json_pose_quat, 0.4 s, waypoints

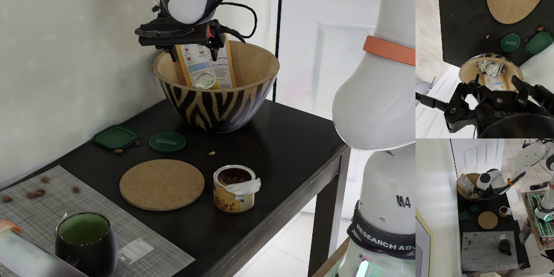R 556 -176 222, 8 -43 -90, 90 42 -12, 88. Camera -249 753 756, 55 -66 -52, -77 -64 0
{"arm": {"position": [0.556, -0.176, 0.222], "rotation": [0.152, 0.510, 0.830, -0.166], "gripper": 0.088}}

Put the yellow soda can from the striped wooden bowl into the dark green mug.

{"arm": {"position": [0.559, -0.212, 0.137], "rotation": [0.156, 0.511, 0.830, -0.158]}}
